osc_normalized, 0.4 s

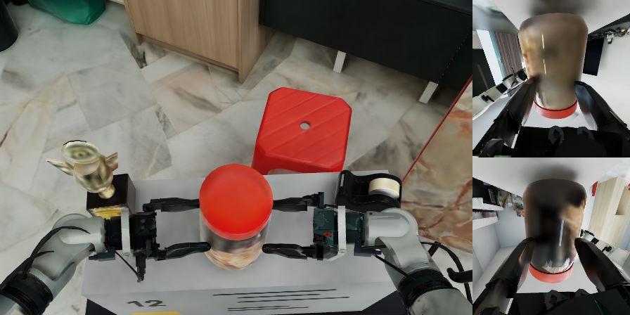R 328 -39 475, 5 99 -16, -100 5 -2, 57. L 319 75 480, 24 -95 -18, 97 23 7, 57. Camera 99 -8 1071, 50 5 -86, 7 -100 -1

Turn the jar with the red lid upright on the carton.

[-0.002, -0.001, -0.036, -0.001, 0.007, 0.004, -0.48, -0.001, -0.001, -0.041, 0.004, 0.007, 0.000, -0.48]
